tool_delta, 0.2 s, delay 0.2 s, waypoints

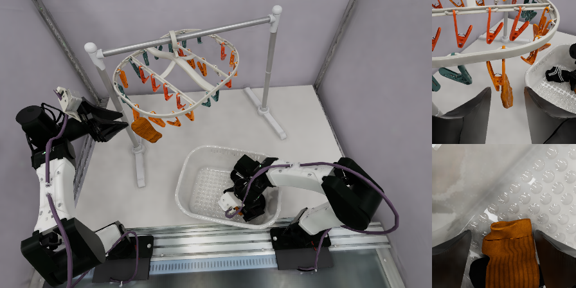R 72 853 286, -45 82 -34, -57 2 82, 76. L -303 523 455, 83 0 55, 55 -2 -83, 42. Camera 881, -2 83 56, 100 3 0

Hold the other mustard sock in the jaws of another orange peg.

R495502505501498498501 L500500500501499499501
